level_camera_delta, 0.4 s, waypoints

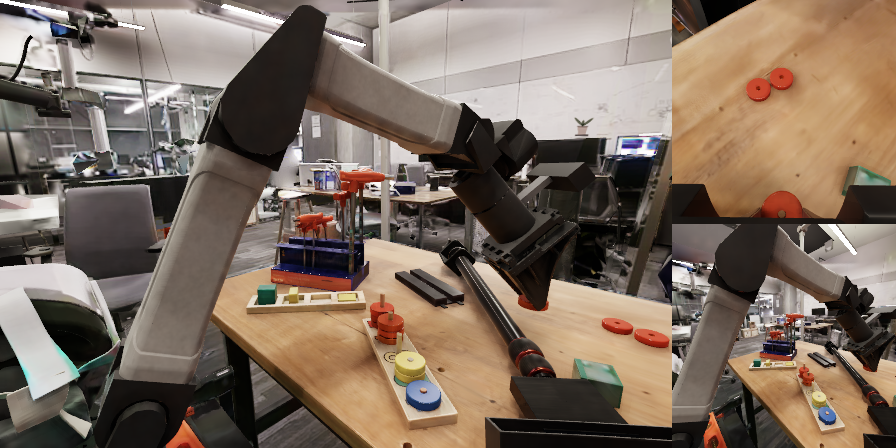R 265 203 435, 65 75 -4, -2 -4 -100, 32. Camera 276, -1 21 98, 100 3 0

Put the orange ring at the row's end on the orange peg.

R359470489496441495468
